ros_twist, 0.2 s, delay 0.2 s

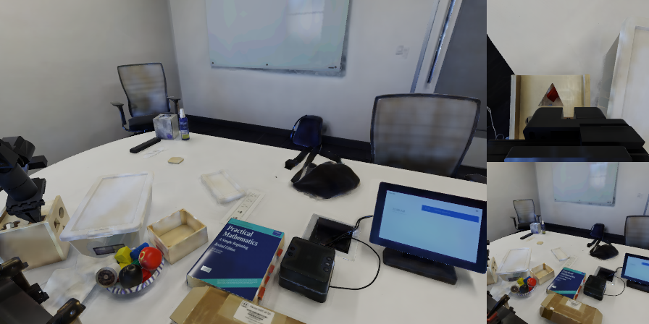R 336 280 121, 25 30 -92, 76 -65 -1, 0. Camera 118 -494 587, 78 42 -46, 47 -88 -2

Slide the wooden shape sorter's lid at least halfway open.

twist: {linear: {x: 0.053, y: 0.066, z: -0.001}, angular: {x: 0.28, y: -0.21, z: 0.00}}
gripper: {position: 0.000}
